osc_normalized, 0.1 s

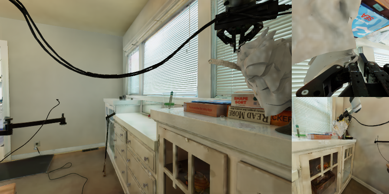R 782 -242 277, 74 30 -60, -36 93 2, 12. Camera 187 -447 114, 62 78 -3, 78 -62 -1

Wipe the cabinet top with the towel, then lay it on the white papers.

[0.010, 0.067, -0.044, 0.000, 0.000, 0.000, 1.00]
